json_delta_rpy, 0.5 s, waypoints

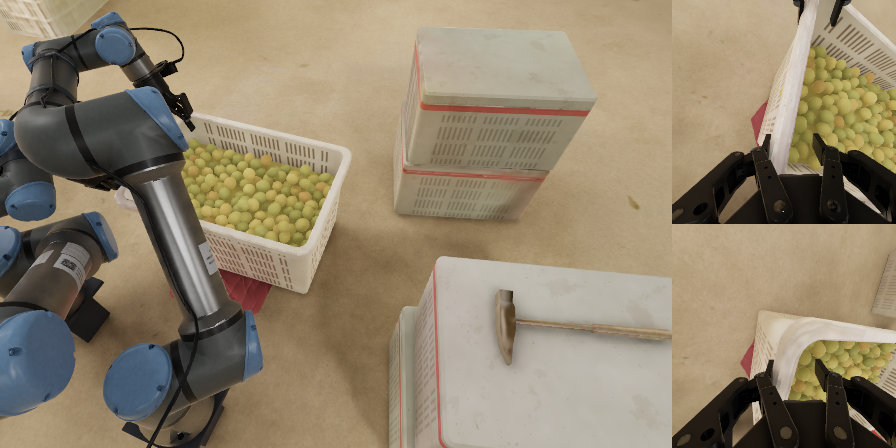R 528 274 278, 3 -44 -90, 46 -79 40, 56. L 313 213 282, 51 -13 -85, 47 -79 40, 57. Camera 42 -585 1073, 48 32 -82, 56 -83 0

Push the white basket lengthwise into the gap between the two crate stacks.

{"right": {"position": {"x": -0.1, "y": -0.1, "z": -0.8}, "rotation": {"roll": 0.1, "pitch": -0.2, "yaw": -0.1}}, "left": {"position": {"x": -1.9, "y": 5.2, "z": -1.8}, "rotation": {"roll": -0.2, "pitch": -0.2, "yaw": -0.1}, "grip": 0.64}}
